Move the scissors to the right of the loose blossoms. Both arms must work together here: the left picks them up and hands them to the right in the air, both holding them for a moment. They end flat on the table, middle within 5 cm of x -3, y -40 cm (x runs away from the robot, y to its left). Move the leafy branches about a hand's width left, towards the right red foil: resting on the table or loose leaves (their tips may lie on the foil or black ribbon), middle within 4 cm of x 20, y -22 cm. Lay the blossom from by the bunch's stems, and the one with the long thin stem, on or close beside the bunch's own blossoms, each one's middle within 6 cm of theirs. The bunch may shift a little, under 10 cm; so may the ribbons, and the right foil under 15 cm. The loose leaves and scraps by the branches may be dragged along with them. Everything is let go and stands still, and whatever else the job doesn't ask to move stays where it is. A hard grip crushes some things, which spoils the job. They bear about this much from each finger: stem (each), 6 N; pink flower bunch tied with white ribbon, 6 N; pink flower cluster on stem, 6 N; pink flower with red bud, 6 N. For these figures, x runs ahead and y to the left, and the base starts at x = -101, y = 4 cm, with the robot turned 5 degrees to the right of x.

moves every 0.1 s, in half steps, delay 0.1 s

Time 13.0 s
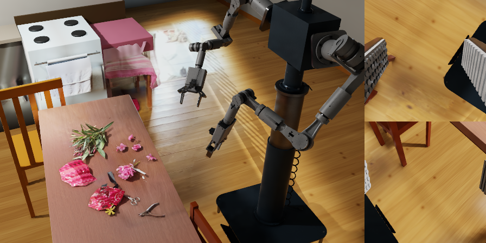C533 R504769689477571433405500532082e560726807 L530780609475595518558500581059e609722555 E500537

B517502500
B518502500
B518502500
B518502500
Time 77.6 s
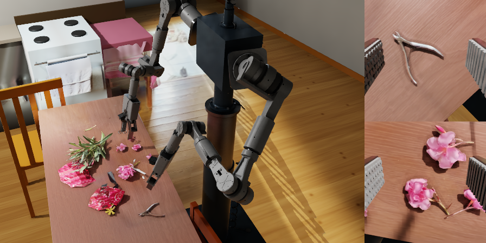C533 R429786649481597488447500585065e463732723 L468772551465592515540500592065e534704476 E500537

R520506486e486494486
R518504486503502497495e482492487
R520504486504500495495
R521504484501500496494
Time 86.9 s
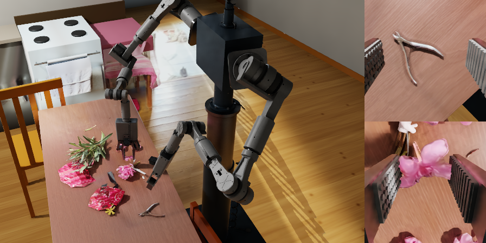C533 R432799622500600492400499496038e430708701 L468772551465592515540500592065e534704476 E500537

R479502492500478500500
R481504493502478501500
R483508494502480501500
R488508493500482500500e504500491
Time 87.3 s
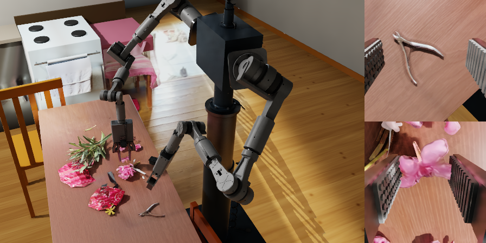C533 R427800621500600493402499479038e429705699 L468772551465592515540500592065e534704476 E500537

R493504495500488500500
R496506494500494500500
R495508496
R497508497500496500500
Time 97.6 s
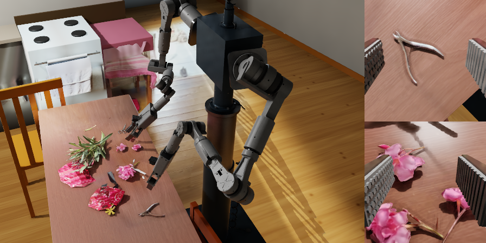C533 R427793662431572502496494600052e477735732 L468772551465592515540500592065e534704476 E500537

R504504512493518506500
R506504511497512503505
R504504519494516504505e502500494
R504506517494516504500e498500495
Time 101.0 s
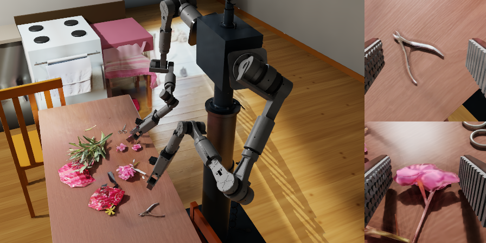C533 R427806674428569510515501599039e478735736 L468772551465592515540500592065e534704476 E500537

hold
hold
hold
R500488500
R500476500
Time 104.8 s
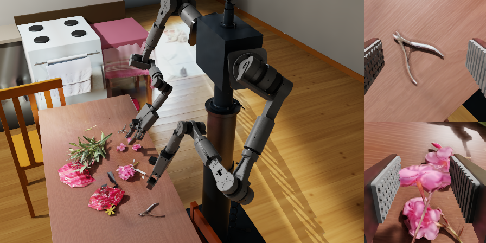C533 R431792646442579483453484587039e450726727 L468772551465592515540500592065e534704476 E500537

R500496472505482498500
R501496475503484497500
R500496477505486498500e467480481
R501496475505484498500e464476476
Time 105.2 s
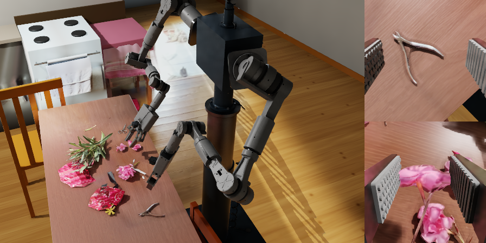C533 R431792641446581479442482580039e445723724 L468772551465592515540500592065e534704476 E500537

R501494470506482496500
R498496476505484498500
R499496474503484497500
R501498475506482496500
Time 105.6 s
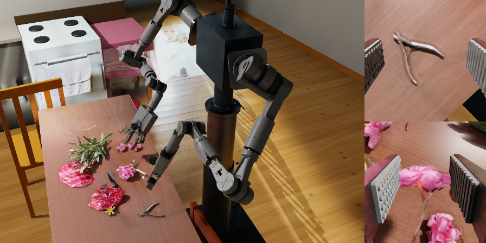C533 R432791635452584475431481570039e439719720 L468772551465592515540500592065e534704476 E500537

R500498472505482498500
R501498475505486498500
R500498477506486496500
R502498473506482496500
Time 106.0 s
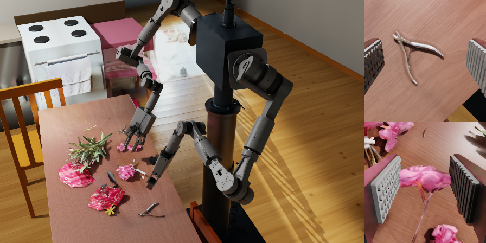C533 R433791629457586473422480560039e435715716 L468772551465592515540500592065e534704476 E500537

R502498473505482498500
R500498477503484497500
R500498477503484497500
R501498475506484496500
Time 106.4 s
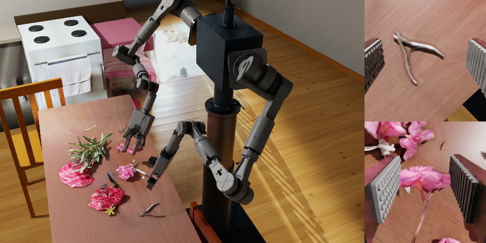C533 R434791624463588471415481548039e432712713 L468772551465592515540500592065e534704476 E500537

R502498471506484496500
R499498474505484498500
R500500477505484498500
R501500475505484498500
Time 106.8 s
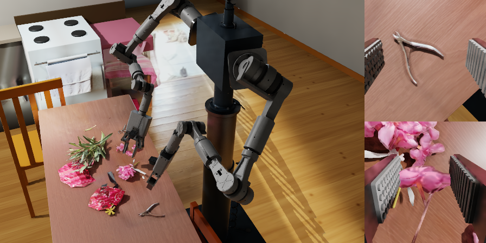C533 R434791619469591471409481536039e429708709 L468772551465592515540500592065e534704476 E500537

R502500473506482496500
R501500475504484495500
R498500476503486497500
R501500475505484498500
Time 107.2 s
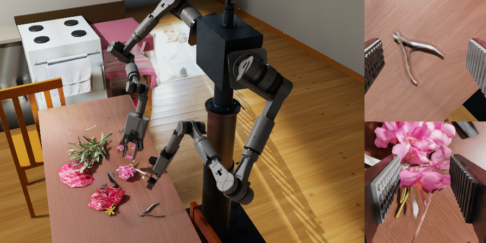C533 R434792613476593471404483523039e427705704 L468772551465592515540500592065e534704476 E500537

R502500473506482496500
R503500475506484496500
R500502477505486498500
R502502473505484498500
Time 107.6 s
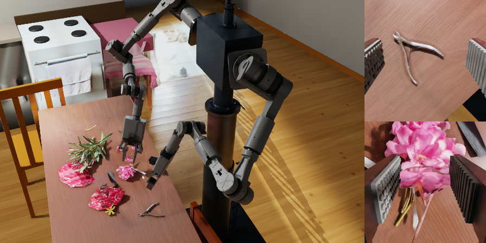C533 R435792607482594472402484510039e426702699 L468772551465592515540500592065e534704476 E500537

R502500473506482496500
R501500475504484495500
R501500475505486498500
R502500473505484498500
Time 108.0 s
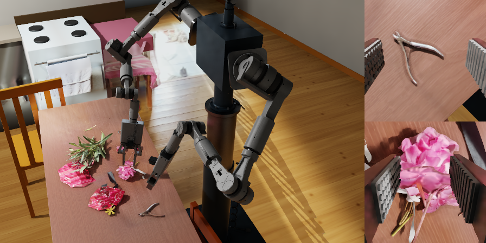C533 R436792602488596475401487497039e426699693 L468772551465592515540500592065e534704476 E500537

R504500472504482495500
R503500475506484496500
R503500475505484498500
R504500474505482498500
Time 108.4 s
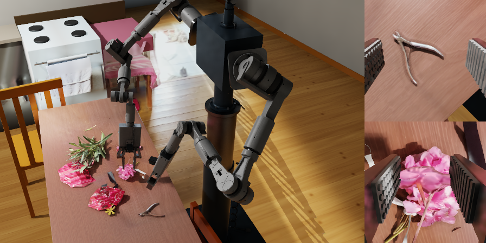C533 R436793596494597477402490483039e428697686 L468772551465592515540500592065e534704476 E500537

R504502472506484496500
R503500475504486495500
R500506478506482496500
R503510475506478496500
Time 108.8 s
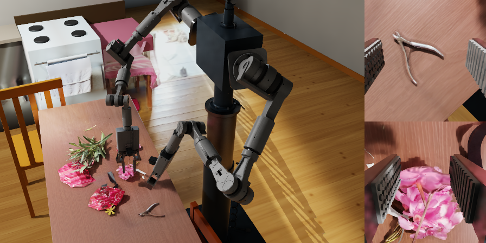C533 R437794591500598481405494469039e431695678 L468772551465592515540500592065e534704476 E500537

R504508478506482496500
R501514487505492498500
R499518491
R501518492500498500500
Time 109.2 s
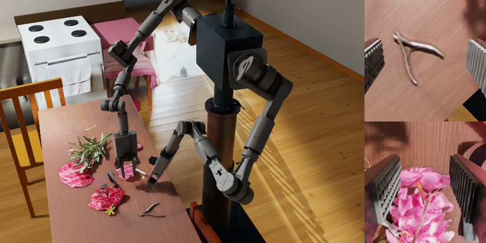C533 R437796588504599484408497461039e435693671 L468772551465592515540500592065e534704476 E500537

R502512494
R503512499
R500514500
R499514502
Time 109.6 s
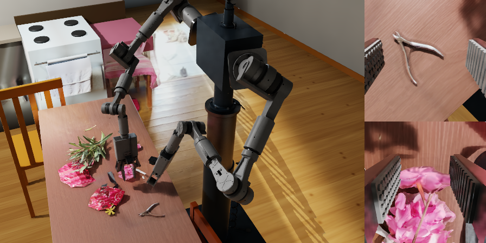C533 R437799587504599484408497460039e438694670 L468772551465592515540500592065e534704476 E500537

R499512502
R499510502
R500510500
R500508500
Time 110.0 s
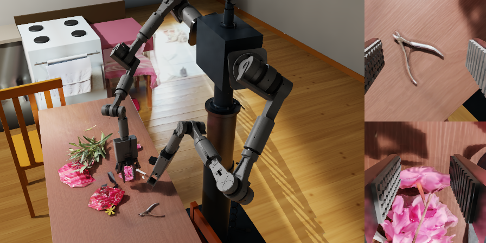C533 R437802587504599484408497460039e439695669 L468772551465592515540500592065e534704476 E500537

R502506501
R499506502
R499508502
R499508502
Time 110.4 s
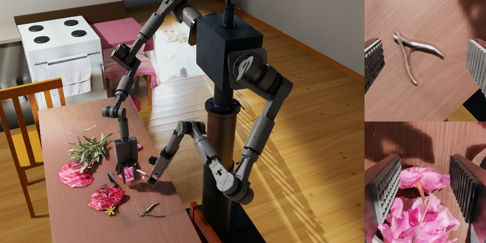C533 R437803587504599484408497460039e439695669 L468772551465592515540500592065e534704476 E500537

R502508501
R500508500
R500508500
R499508502
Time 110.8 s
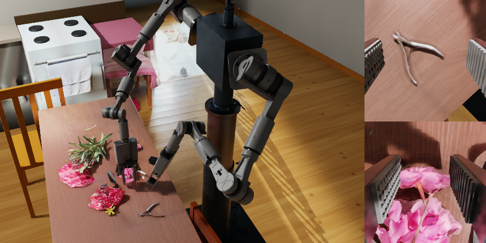C533 R437805587504599484408497460039e440696669 L468772551465592515540500592065e534704476 E500537

R499508502
R499508502
R502504501500500500513
R500500500500500500513
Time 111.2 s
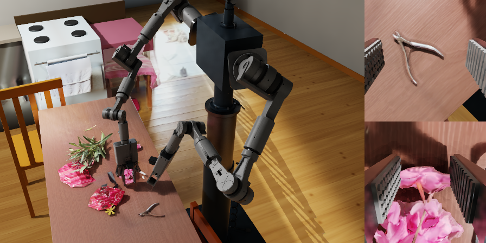C533 R437806587504599484408497460042e441696668 L468772551465592515540500592065e534704476 E500537

R500500500500500500510
hold
hold
hold
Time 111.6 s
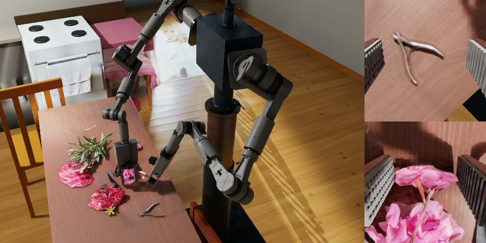C533 R437806587504599484408497460050e441696669 L468772551465592515540500592065e534704476 E500537

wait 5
R500488500
R500476500
R501472498
R496472500
R497472501
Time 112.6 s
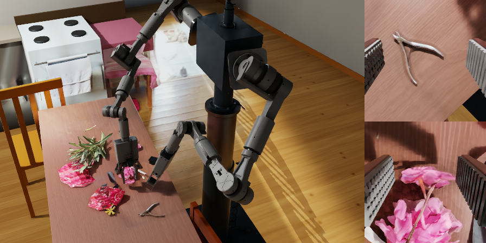C533 R438801587504599484408497460050e438695670 L468772551465592515540500592065e534704476 E500537

R497472501
R497472503
R497474503
R497480501
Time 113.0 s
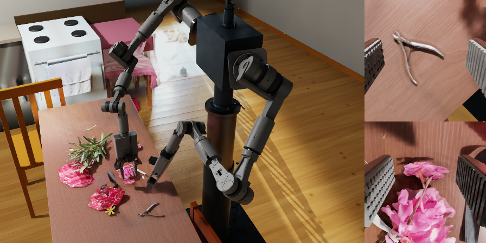C533 R438795588504599484408497460050e435694673 L468772551465592515540500592065e534704476 E500537

R497480507497500497508
R495478513493500495508
R494478515493500497506
R494478515493500497500
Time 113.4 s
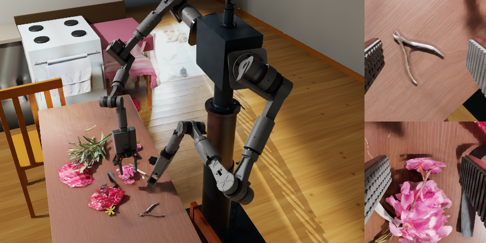C533 R437790589506598480409498460056e431694678 L468772551465592515540500592065e534704476 E500537

R493482519490500494513
R491486524490500494513
R490488526490500494510
R491486524490500494500
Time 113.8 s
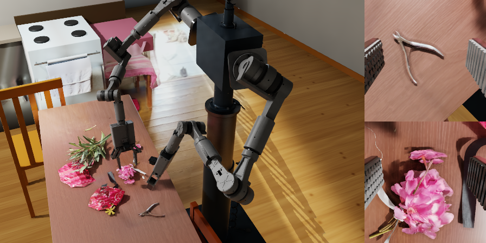C533 R436787594511595472409499459068e425695689 L468772551465592515540500592065e534704476 E500537

R491488524491500495500
R491488522490500494508
R491488522490502494508
R493488523491500495506
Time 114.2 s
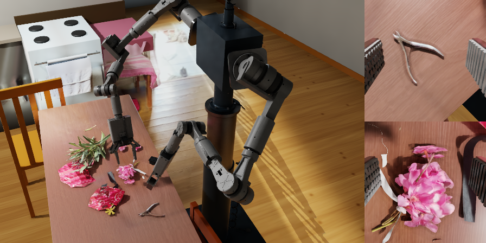C533 R435784598515592465408500460072e422697699 L468772551465592515540500592065e534704476 E500537

R497494514
R498500506
hold
hold
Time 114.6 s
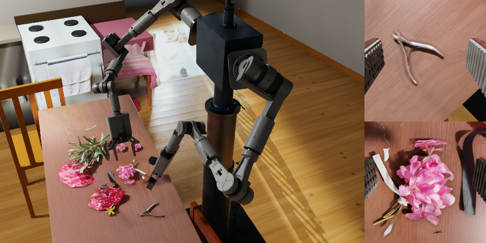C533 R434783600517591463408500460073e421697704 L468772551465592515540500592065e534704476 E500537

hold
hold
hold
hold
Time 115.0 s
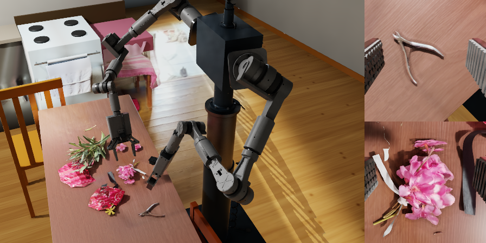C533 R434783600517591463408500460073e421697704 L468772551465592515540500592065e534704476 E500537

hold
hold
hold
hold
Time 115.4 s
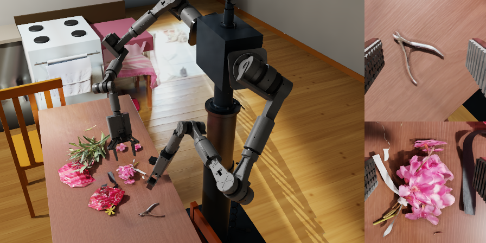C533 R434783600517591463408500460073e421697704 L468772551465592515540500592065e534704476 E500537

hold
hold
hold
hold
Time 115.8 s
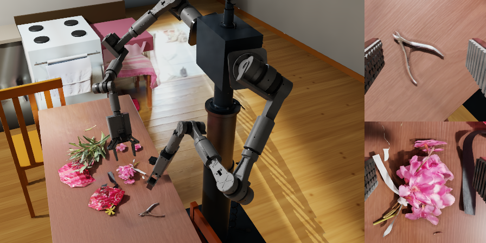C533 R434783600517591463409500460073e421697704 L468772551465592515540500592065e534704476 E500537

done
